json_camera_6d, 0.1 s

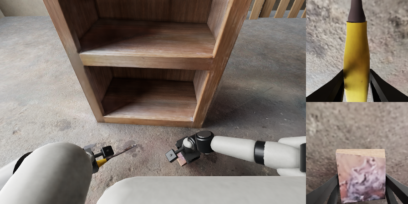R 159 266 741, 1 70 71, -45 -64 63, 60. L -273 288 666, -11 56 82, 49 75 -45, 33. Base. Camera 770, 0 -70 -71
{"right": {"position": [0.159, 0.266, 0.741], "rotation": [-0.895, 0.324, -0.307, -0.446, -0.637, 0.629], "gripper": 0.060}, "left": {"position": [-0.273, 0.288, 0.666], "rotation": [0.862, -0.357, 0.358, 0.495, 0.746, -0.447], "gripper": 0.033}, "base": [0.000, 0.000, 0.000]}

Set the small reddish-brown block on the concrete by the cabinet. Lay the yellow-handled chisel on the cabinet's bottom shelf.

{"right": {"position": [0.170, 0.269, 0.738], "rotation": [-0.912, 0.293, -0.287, -0.410, -0.655, 0.635], "gripper": 0.019}, "left": {"position": [-0.256, 0.277, 0.676], "rotation": [0.909, -0.283, 0.307, 0.404, 0.780, -0.478], "gripper": 0.000}, "base": [0.000, 0.000, 0.000]}
